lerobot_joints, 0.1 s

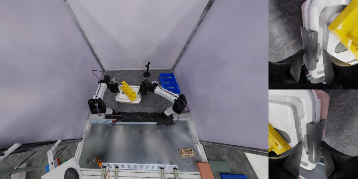R joints 44 86 69 -43 -4 55, 226 -24 159, 30 41 -86, -8 -89 -45, 44. L joints 4 81 67 -62 26 5, 255 252 155, 24 -42 -87, -11 -91 41, 42. Camera -164 12 955, 49 4 -87, 1 -100 -4
{"right_j1.pos": 43.7, "right_j2.pos": 86.0, "right_j3.pos": 69.2, "right_j4.pos": -43.0, "right_j5.pos": -4.3, "right_j6.pos": 54.5, "right_grip.pos": 52, "left_j1.pos": 4.4, "left_j2.pos": 81.3, "left_j3.pos": 66.5, "left_j4.pos": -62.3, "left_j5.pos": 25.8, "left_j6.pos": 4.8, "left_grip.pos": 49}

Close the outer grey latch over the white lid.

{"right_j1.pos": 43.7, "right_j2.pos": 85.8, "right_j3.pos": 68.7, "right_j4.pos": -42.8, "right_j5.pos": -3.6, "right_j6.pos": 55.0, "right_grip.pos": 37, "left_j1.pos": 4.7, "left_j2.pos": 81.5, "left_j3.pos": 66.7, "left_j4.pos": -62.5, "left_j5.pos": 27.1, "left_j6.pos": 5.4, "left_grip.pos": 37}
